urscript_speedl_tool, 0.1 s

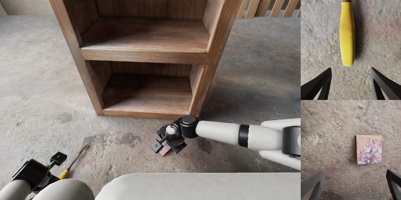R 95 668 351, -1 100 0, -62 0 78, 89. L -405 662 168, -21 98 8, 92 22 -33, 55. Base. Camera 770, 0 71 70, 100 0 0

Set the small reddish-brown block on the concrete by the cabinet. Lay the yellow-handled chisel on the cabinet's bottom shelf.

speedl(in_tool([0.000, 0.000, 0.000, 0.00, 0.00, 0.00]), a=5) # right
rq_move(3) # right
speedl(in_tool([0.000, 0.000, 0.000, 0.00, 0.00, 0.00]), a=5) # left
rq_move(95) # left
set_base([0.053, 0.006, -0.01])
